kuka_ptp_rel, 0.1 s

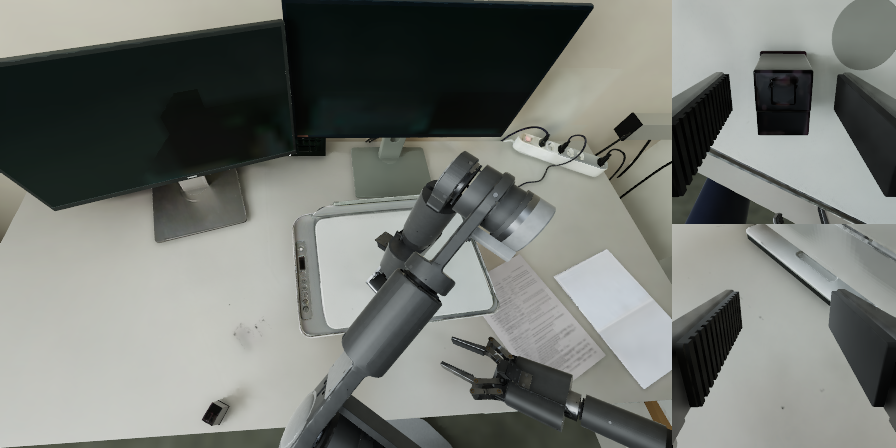R joints -26 75 -13 -106 11 46 67, 418 26 104, 48 65 -59, 81 -59 1, 48. L joints -136 -107 125 -75 -17 121 -81, 556 156 183, 0 0 -100, 59 -80 0, 56. Camera 364 306 770, 48 -8 -87, -6 -100 6

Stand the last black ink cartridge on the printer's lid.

R: GRIP(49.0)
L: PTP_REL {A1 -0.51, A2 -0.14, A3 -0.16, A4 -0.05, A5 -0.19, A6 0.58, A7 -0.12}
L: GRIP(58.8)
